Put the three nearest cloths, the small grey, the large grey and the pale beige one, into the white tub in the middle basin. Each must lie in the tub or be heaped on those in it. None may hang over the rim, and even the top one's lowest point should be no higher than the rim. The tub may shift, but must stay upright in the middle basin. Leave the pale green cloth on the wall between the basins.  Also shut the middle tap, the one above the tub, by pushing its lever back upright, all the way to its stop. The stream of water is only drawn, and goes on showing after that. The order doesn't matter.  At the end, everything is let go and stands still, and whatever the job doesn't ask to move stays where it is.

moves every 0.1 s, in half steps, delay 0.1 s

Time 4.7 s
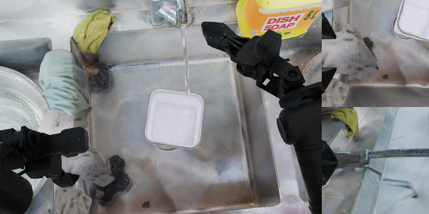C574 R531714363433528568571500570000e593706233 L451733286518598503515500401047e380674236

R606486424500522498500 L608532573502488498490
R608488424500522500500 L604532575502488498490
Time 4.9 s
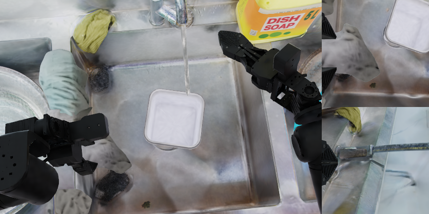C574 R542712356438528573576499565000e596706223 L462737292519598503519500402047e389679246

R605490426498522500500 L604532575502486498490
R603490427498522500500 L604536573500484498490
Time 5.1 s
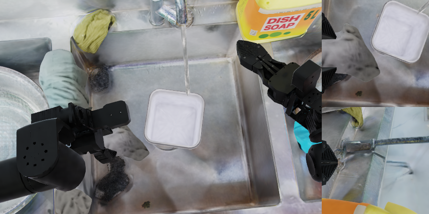C574 R552710349443528577581500559000e598705213 L471738300520598506523502403046e400686253

R584492439498518500500 L615552568498484498490e636568538
R566496453498516500500 L614554562498486496490
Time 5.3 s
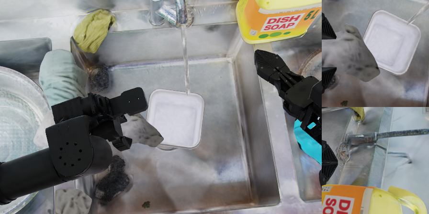C574 R559709344447528580583500555000e598704206 L480742306520598507527501404046e410691256

R535498476498508500500 L587558567502484498490
R513502491 L584568560500484496490
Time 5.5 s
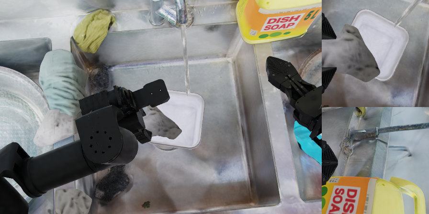C574 R565709339451529582586500551000e598703200 L493749314520597509533502406046e425697258

L558570541498486496490
L537562526498488496490
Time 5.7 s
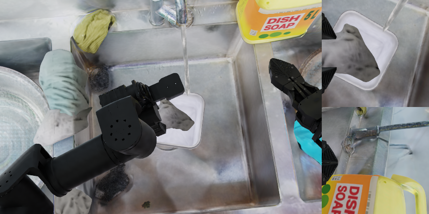C574 R565709339451529582586500551000e598703200 L501757318521597510537502407046e434700257

L514534514498492498490
L505510505
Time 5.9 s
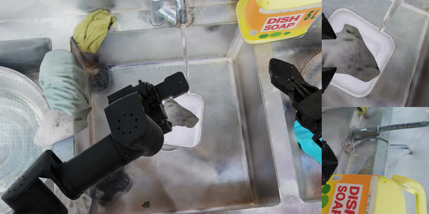C574 R565709339451529582586500551000e598703200 L503762319522597510539501408046e438702255

L497496508
L499494506
